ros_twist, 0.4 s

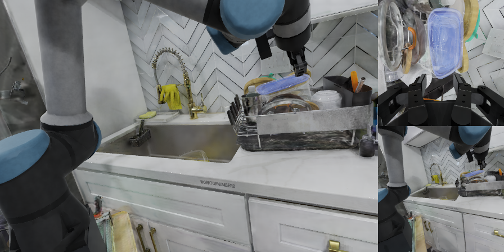R 696 -46 256, 62 46 -64, 33 59 74, 44. Camera 190 -485 320, 32 90 -30, 90 -39 -18

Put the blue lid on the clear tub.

twist: {linear: {x: -0.056, y: -0.044, z: 0.059}, angular: {x: 0.00, y: 0.00, z: 0.00}}
gripper: {position: 0.044}
